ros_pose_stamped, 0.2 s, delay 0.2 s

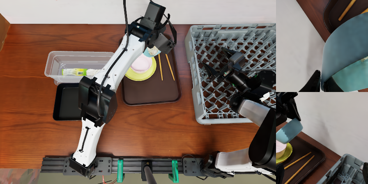R 413 -265 215, 79 61 -3, 60 -76 24, 90. L 551 -40 190, 63 -30 -72, -49 56 -66, 4. Camera 64 36 792, 33 1 -94, 1 -100 0
right_pose: {position: {x: 0.4132, y: -0.2648, z: 0.2150}, orientation: {x: -0.646, y: -0.312, z: -0.682, w: 0.145}}
right_gripper: {position: 0.0897}
left_pose: {position: {x: 0.5507, y: -0.0396, z: 0.1896}, orientation: {x: -0.372, y: 0.849, z: -0.283, w: 0.247}}
left_gripper: {position: 0.0045}

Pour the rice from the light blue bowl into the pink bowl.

right_pose: {position: {x: 0.4130, y: -0.2647, z: 0.2151}, orientation: {x: -0.646, y: -0.312, z: -0.682, w: 0.145}}
right_gripper: {position: 0.0904}
left_pose: {position: {x: 0.5431, y: -0.0305, z: 0.1755}, orientation: {x: -0.415, y: 0.788, z: -0.386, w: 0.242}}
left_gripper: {position: 0.0000}
